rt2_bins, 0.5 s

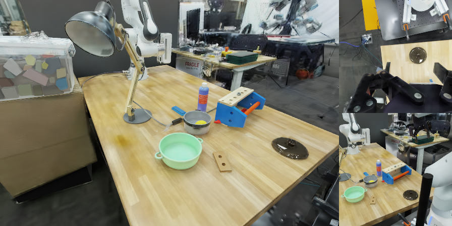R 291 -109 457, -23 -15 -96, 20 96 -19, 85. Camera 228 597 449, 69 -52 -50, -60 -80 0

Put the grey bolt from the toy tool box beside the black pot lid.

0 173 127 99 135 120 144 127
